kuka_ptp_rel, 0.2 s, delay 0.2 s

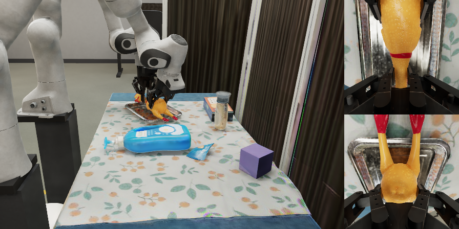R joints 27 36 14 -109 32 144 28, 449 210 55, -22 39 -89, -88 -48 1, 55. L joints 8 8 -1 -156 -9 165 32, 400 302 56, 3 -4 -100, -87 -49 0, 23. Camera 401 -998 463, 9 93 -35, 100 -9 2

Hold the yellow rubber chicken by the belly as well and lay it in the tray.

R: PTP_REL {A1 0.02, A2 -0.25, A3 -0.04, A4 -0.05, A5 -0.02, A6 -0.20, A7 0.09}
R: GRIP(85.0)
L: PTP_REL {A1 0.06, A2 -0.40, A3 -0.05, A4 -0.06, A5 0.17, A6 -0.32, A7 -0.13}
L: GRIP(47.5)
